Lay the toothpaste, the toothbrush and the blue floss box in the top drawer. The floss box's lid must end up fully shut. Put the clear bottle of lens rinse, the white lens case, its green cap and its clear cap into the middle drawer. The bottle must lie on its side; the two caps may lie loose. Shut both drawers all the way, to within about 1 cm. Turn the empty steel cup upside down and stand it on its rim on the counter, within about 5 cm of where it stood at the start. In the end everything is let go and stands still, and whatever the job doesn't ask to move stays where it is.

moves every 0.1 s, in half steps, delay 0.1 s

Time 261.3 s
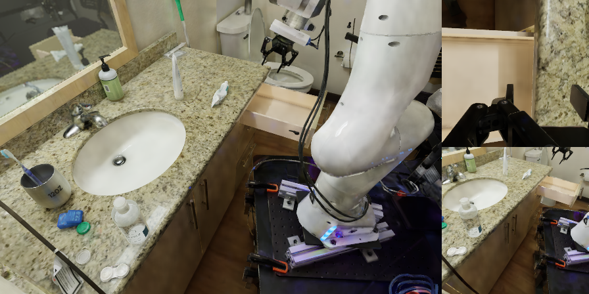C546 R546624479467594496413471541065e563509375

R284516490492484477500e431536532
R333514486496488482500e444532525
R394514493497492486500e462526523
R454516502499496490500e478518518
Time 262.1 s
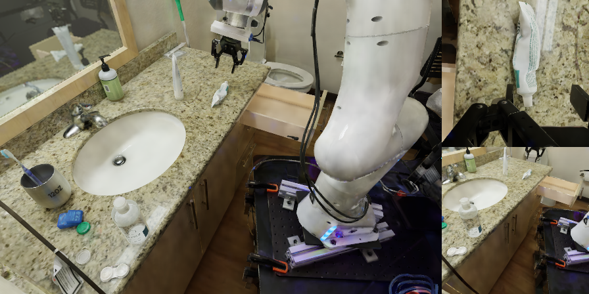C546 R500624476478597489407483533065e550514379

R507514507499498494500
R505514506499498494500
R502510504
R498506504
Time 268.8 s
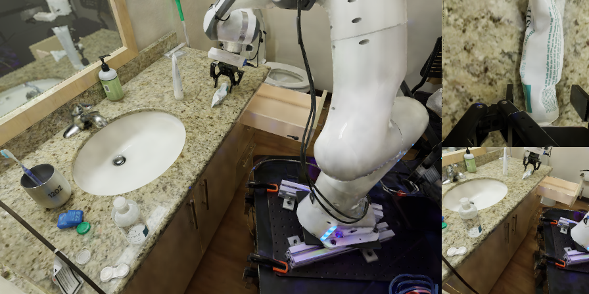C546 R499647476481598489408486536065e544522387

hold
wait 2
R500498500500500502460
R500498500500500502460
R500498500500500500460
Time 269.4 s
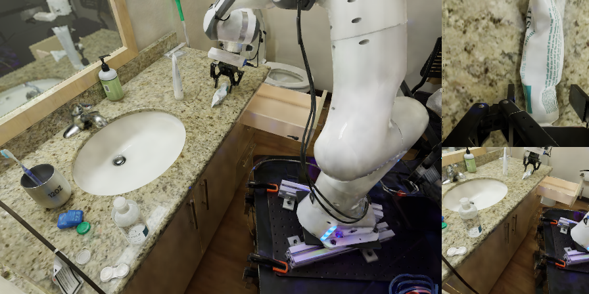C546 R499647476481598489408486536058e544522387

R502500500500500500460
R502500498500500500460
R502500498500500500465
R500500498500500500469
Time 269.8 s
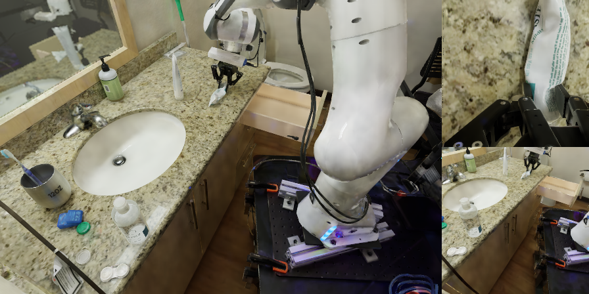C546 R499647476481598489408486536031e544522387

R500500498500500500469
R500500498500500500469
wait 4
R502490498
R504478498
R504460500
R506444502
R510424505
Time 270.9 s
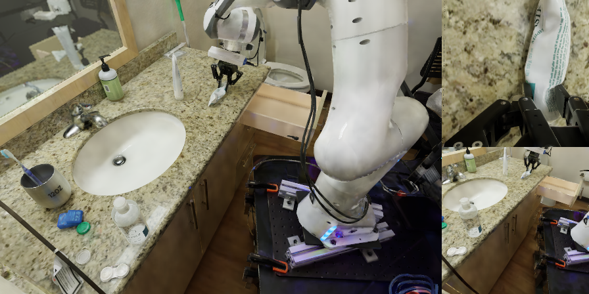C546 R498645475481597488408486536031e545521386

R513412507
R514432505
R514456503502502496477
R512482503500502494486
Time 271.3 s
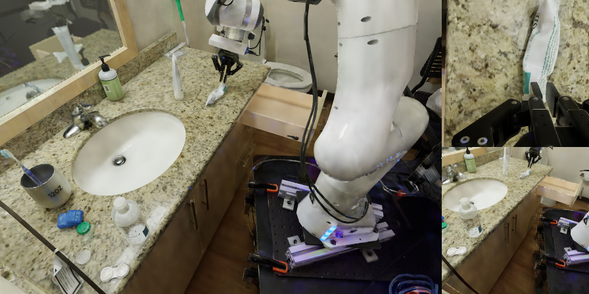C546 R499635476478597488408484535009e547518383

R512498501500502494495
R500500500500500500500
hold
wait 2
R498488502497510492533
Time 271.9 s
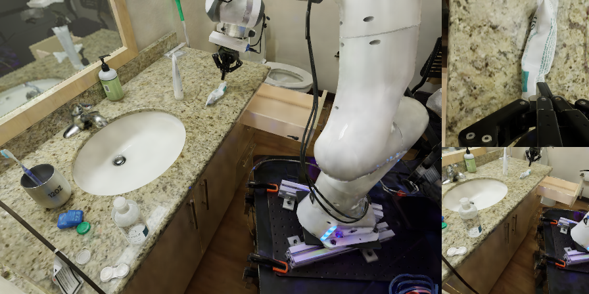C546 R499633476478597489408483535000e548517382

R496476502493520483533
R494462503490530475540
R489454507491534469540
R489466509494526475540
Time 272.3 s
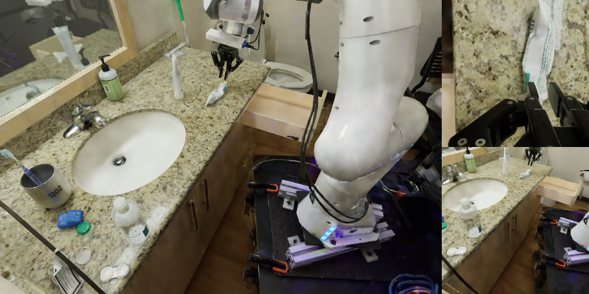C546 R499630475483598486410491543025e547517382

R493482511497516482536
R499498514499510488527
R503506514501506492518
R505508514501504492509
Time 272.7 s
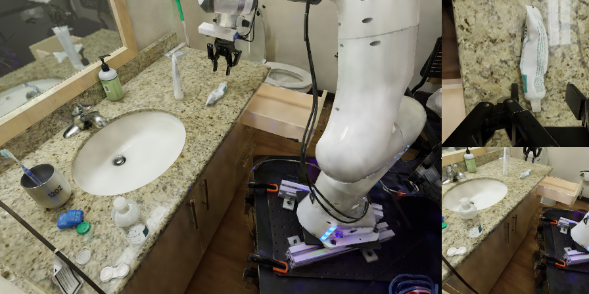C546 R497626475488598485413497550060e546517381

R501506514500504494500
R499504512500504494500
R495504508
R498502504
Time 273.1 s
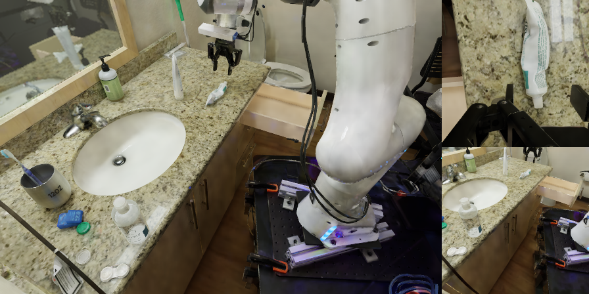C546 R498627476490598485414499551065e545518382

hold
hold
R502496498
hold
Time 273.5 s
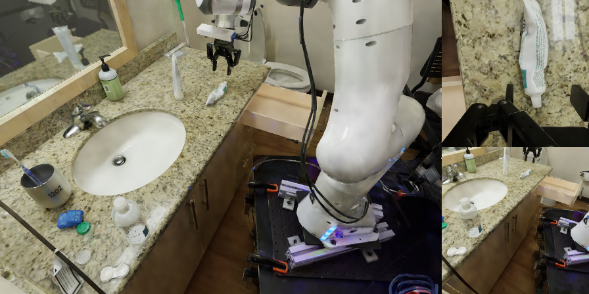C546 R497627477491599486414500552065e544519383

hold
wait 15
R500520496500494502500
R498536496500490502500
R496560498500486502500
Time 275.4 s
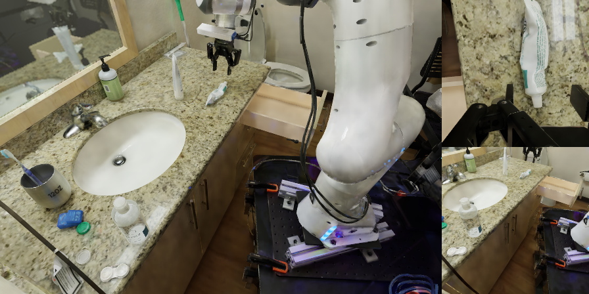C546 R498627476492598485414501551065e544519383

R496574504502484502500
R495568512504486502500
R495568516504488502500
R495562516504490504500
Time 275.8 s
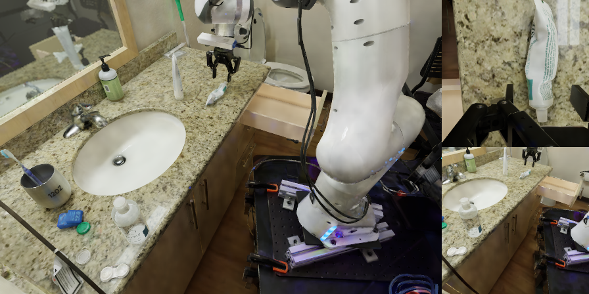C546 R497635474493598483412501547065e543520384

R495552518504492504500
R495546516504494504500
R495542518504496504500
R493538515504498504500
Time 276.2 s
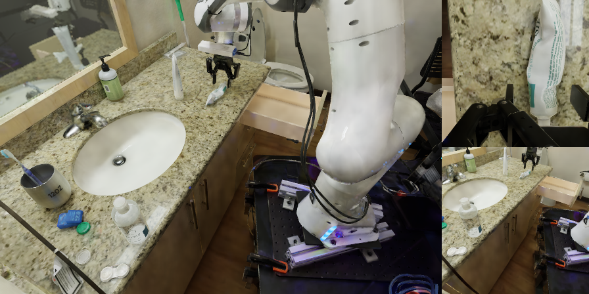C546 R497641473494598484410502544065e541522385

R493536515503498506500
R493536515503498506500
R493532515501498506500
R493532515501498506500
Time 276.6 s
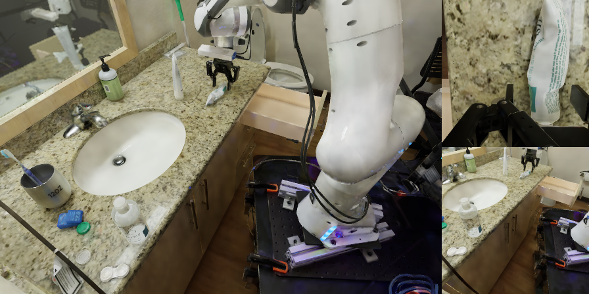C546 R497644473494599484410502544065e541523386

R493532517501498506500
R493526517503498506500
R491522517503498506500
R491518517503498506500
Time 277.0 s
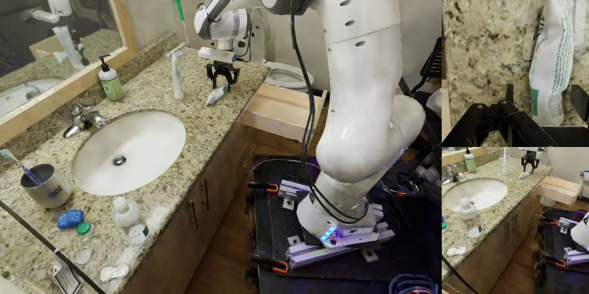C546 R498646473495599484410502544065e540523387

R491516517501498506500
R493516515501498506500
R493516517501498506500
R493514515501498506500
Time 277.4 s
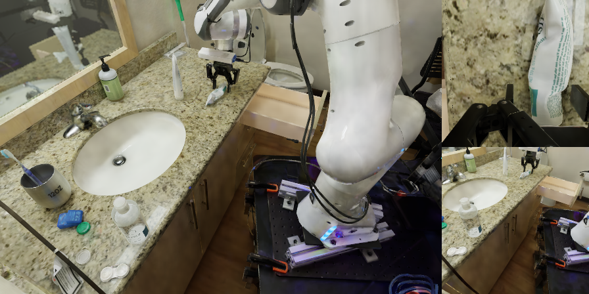C546 R497646473494599484410502544065e540524387

R493512513
R493506509
R493500507
R496496506
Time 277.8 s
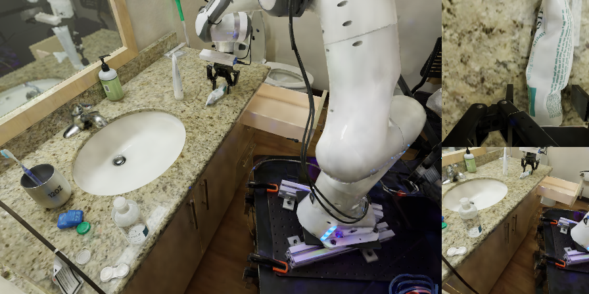C546 R497648475492598485410499543065e540525388

R498496502
hold
hold
hold
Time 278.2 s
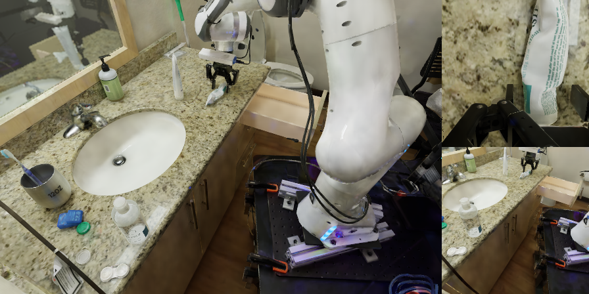C546 R496648475492599485410499543065e540525388

hold
hold
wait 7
R500498500500502500460
R500498500500502500460
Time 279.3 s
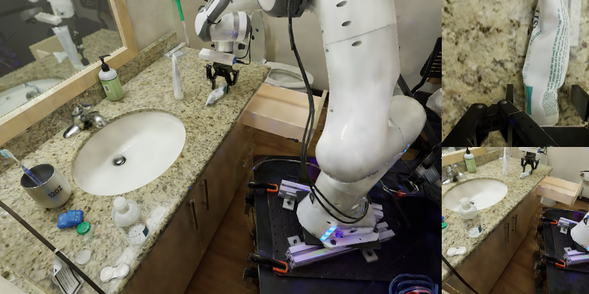C546 R496648475492598485410499543065e540525388

R500498500500502500460
R500498500500502500460
R500498500500502500460
R500500500500500500464
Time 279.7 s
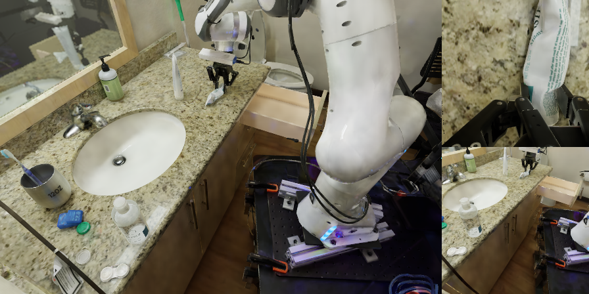C546 R496648475492598485410499543035e540525388

R500500500500500500466
R500500500500500500466
R500500500500500500466
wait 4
R502482500
R502462502
R504428504
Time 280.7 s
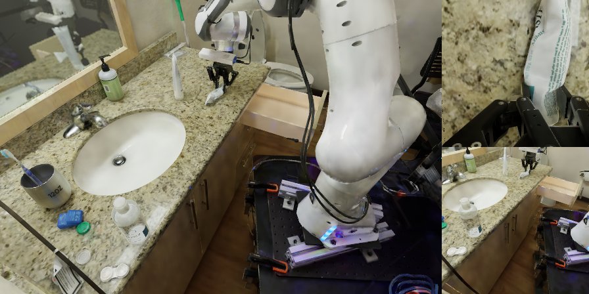C546 R496648475492598484410499543034e540525388

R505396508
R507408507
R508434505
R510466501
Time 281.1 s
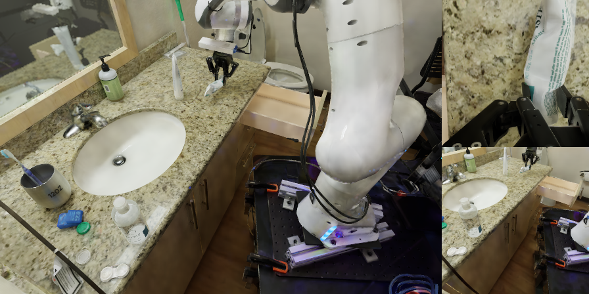C546 R496637476490598484410498543034e542522386

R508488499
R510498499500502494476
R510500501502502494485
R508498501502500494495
